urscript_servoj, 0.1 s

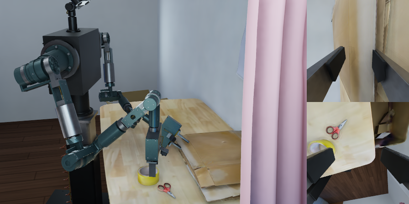R joints -70 73 100 -111 16 133 -4, 428 -424 173, -1 -1 -100, 0 -100 1, 80. L joints -96 -106 153 -69 56 61 2, 542 -5 55, 83 -10 -54, -55 -17 -82, 41. Camera 534 -1433 807, -10 93 -34, 99 11 0
servoj([-1.2261, 1.2690, 1.7482, -1.9415, 0.2811, 2.3267, -0.0713]) # right
rq_move(0) # right
servoj([-1.6715, -1.8531, 2.6645, -1.2055, 0.9839, 1.0595, 0.0390]) # left
rq_move(124) # left

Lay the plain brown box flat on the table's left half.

servoj([-1.2159, 1.2688, 1.7457, -1.9324, 0.2791, 2.3275, -0.0725]) # right
servoj([-1.6849, -1.8551, 2.6572, -1.2226, 0.9678, 1.0637, 0.0620]) # left
rq_move(127) # left
